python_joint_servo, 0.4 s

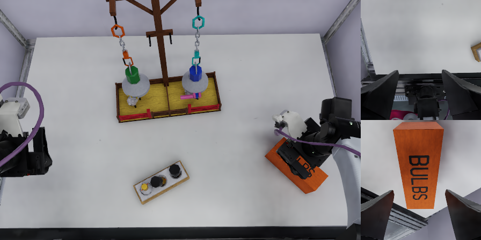R joints -14 88 66 -62 -10 -56, 259 -368 108, 15 13 -98, 68 -73 0, 85. L joints 5 67 79 -72 3 4, 228 326 249, 48 0 -87, 0 -100 0, 72. Camera 68 -35 899, 37 2 -93, 0 -100 -2
right.servo_j([-0.237, 1.532, 1.144, -1.076, -0.167, -0.972])
right.gripper.move(0.085)
left.servo_j([0.081, 1.172, 1.379, -1.261, 0.046, 0.079])
left.gripper.move(0.072)

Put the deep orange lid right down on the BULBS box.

right.servo_j([-0.235, 1.536, 1.138, -1.069, -0.168, -0.968])
left.servo_j([0.083, 1.181, 1.381, -1.268, 0.049, 0.076])
